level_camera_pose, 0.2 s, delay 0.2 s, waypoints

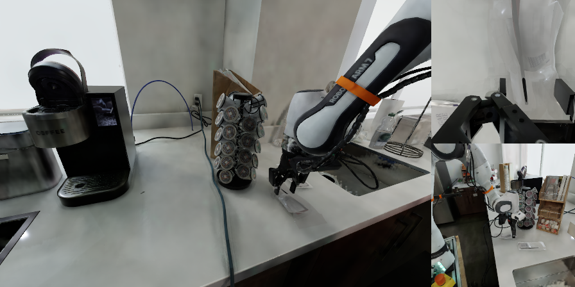R 263 387 465, 2 100 -1, -99 2 -17, 57. Camera 412, 2 41 91, 100 -4 0
R566597366502600499401502483057

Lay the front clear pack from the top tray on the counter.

R565600365500600500401500483048
